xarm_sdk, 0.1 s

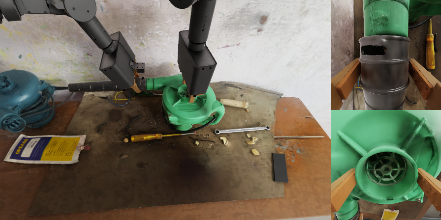R 593 -69 185, 0 0 -100, -98 -20 0, 62. L 657 95 151, 7 -35 -93, -100 -5 -6, 51. Base. Head 0 55. Camera 273 1 540, 57 0 -82, 0 -100 0
right.set_servo_cartesian([592.8, -68.7, 184.6, 179.8, 0.2, -78.6])
right.set_gripper_position(732)
left.set_servo_cartesian([656.6, 94.6, 151.4, -176.6, -20.6, -88.2])
left.set_gripper_position(597)
base.move(0.0, 0.0, 0.0)
head.move(0.0, 54.9)

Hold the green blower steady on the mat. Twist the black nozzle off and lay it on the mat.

right.set_servo_cartesian([592.8, -68.8, 184.6, 179.8, 0.2, -78.7])
right.set_gripper_position(247)
left.set_servo_cartesian([651.9, 104.9, 149.9, -176.4, -20.1, -88.6])
left.set_gripper_position(112)
head.move(0.0, 54.8)
